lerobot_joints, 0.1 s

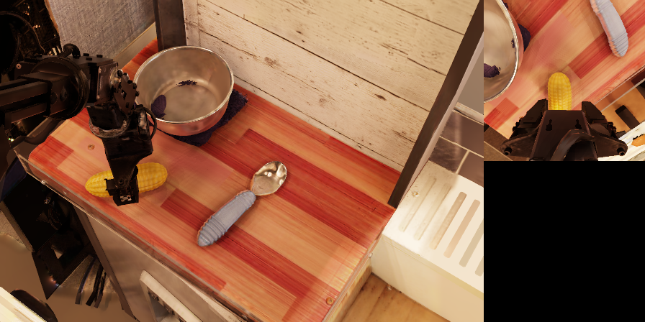R joints 24 10 34 -1 48 67, 249 107 39, 0 0 -100, -69 -72 1, 47. Camera 40 -190 595, 45 31 -84, 57 -82 0
{"j1.pos": 23.8, "j2.pos": 9.8, "j3.pos": 33.6, "j4.pos": -0.6, "j5.pos": 47.6, "j6.pos": 66.9, "grip.pos": 84}

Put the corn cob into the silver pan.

{"j1.pos": 23.8, "j2.pos": 11.1, "j3.pos": 33.9, "j4.pos": -0.7, "j5.pos": 46.1, "j6.pos": 67.1, "grip.pos": 85}
